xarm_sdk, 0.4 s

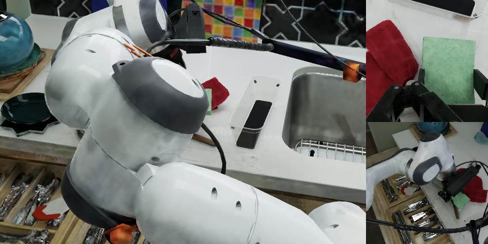R 474 -412 95, -24 -35 -90, -49 85 -20, 65. Camera -64 534 749, 42 -72 -55, -86 -50 0
arm.set_servo_cartesian([474.2, -412.2, 95.1, -167.8, -22.3, -154.5])
arm.set_gripper_position(632)

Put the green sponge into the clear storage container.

arm.set_servo_cartesian([431.2, -450.2, 104.3, -172.8, -22.9, -159.9])
arm.set_gripper_position(513)
